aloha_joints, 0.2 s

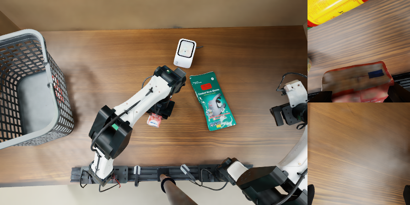R joints -49 76 72 -61 -15 -67, 235 -453 234, 47 -14 -87, 30 -90 31, 103. L joints -42 117 98 -87 4 -21, 232 23 128, -24 12 -96, -37 -93 -2, 43. Camera 37 37 912, 31 0 -95, -1 -100 0
[-0.735, 2.037, 1.705, -1.515, 0.065, -0.364, 0.41, -0.858, 1.322, 1.259, -1.065, -0.267, -1.172, 1.00]

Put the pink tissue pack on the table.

[-0.810, 2.109, 1.720, -1.459, 0.078, -0.384, 0.39, -0.858, 1.322, 1.259, -1.065, -0.267, -1.172, 1.00]
